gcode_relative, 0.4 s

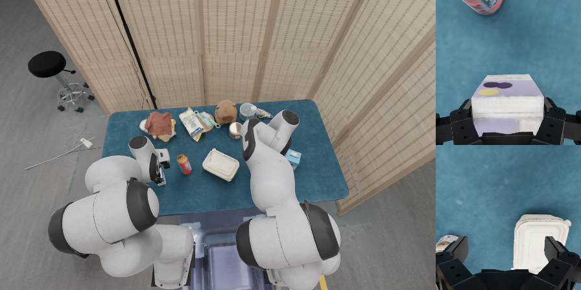R 419 -157 218, 12 22 -97, -87 50 0, 85. L 343 334 118, 0 0 -100, -96 -28 0, 59. Camera -99 38 1171, 50 -1 -87, -2 -100 0

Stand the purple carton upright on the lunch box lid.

T1 G91 G1 X0.0 Y0.0 Z0.0 A0.0 B0.0 C0.0 S84.7
T2 G91 G1 X-16.5 Y-51.4 Z19.3 A0.0 B0.0 C0.0 S19.2
